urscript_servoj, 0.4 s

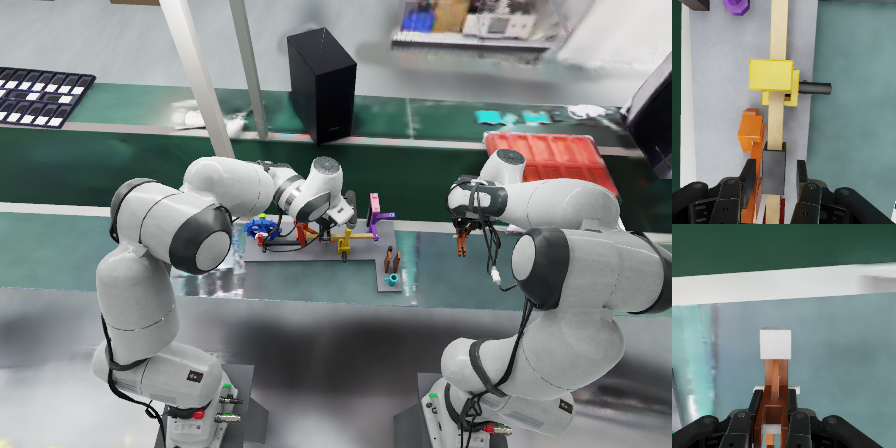R joints -25 6 18 -136 -2 141 -2, 498 -411 169, 0 0 -100, -6 -100 0, 24. L joints -12 22 -21 -122 14 141 43, 483 42 124, 0 1 -100, -100 -8 0, 38. Camera -132 6 1185, 53 0 -85, 4 -100 2
servoj([-0.4413, 0.1096, 0.3158, -2.3721, -0.0396, 2.4580, -0.0403]) # right
rq_move(187) # right
servoj([-0.2050, 0.3869, -0.3658, -2.1239, 0.2493, 2.4644, 0.7434]) # left
rq_move(147) # left

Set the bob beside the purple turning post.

servoj([-0.2854, -0.1237, 0.4684, -2.5579, 0.0913, 2.4374, 0.0968]) # right
rq_move(255) # right
servoj([-0.1847, 0.3211, -0.3911, -2.1214, 0.2086, 2.4007, 0.7732]) # left
rq_move(146) # left
